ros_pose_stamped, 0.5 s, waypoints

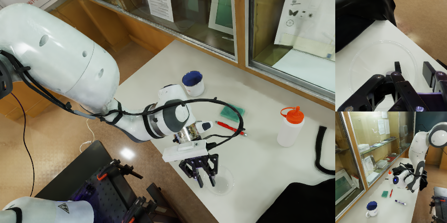R 410 -214 58, -35 -61 -71, -72 66 -21, 38. Camera 380 -383 700, 17 61 -77, 70 -63 -34
pose: {position: {x: 0.4100, y: -0.2142, z: 0.0583}, orientation: {x: 0.339, y: -0.860, z: 0.239, w: 0.298}}
gripper: {position: 0.0381}

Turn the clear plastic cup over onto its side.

pose: {position: {x: 0.4095, y: -0.2134, z: 0.0612}, orientation: {x: 0.339, y: -0.860, z: 0.238, w: 0.298}}
gripper: {position: 0.0380}
